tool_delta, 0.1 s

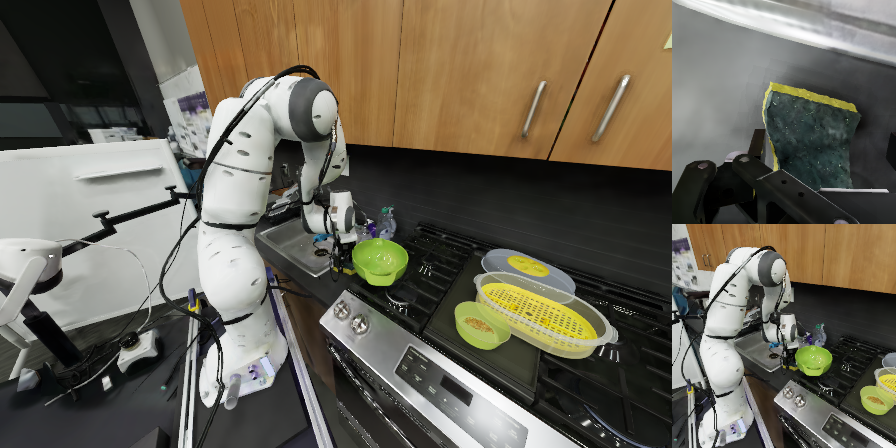R 19 607 731, 3 100 -4, 54 2 84, 88. Camera 753, -2 47 88, 100 4 0

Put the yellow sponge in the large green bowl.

R500496500501500500500
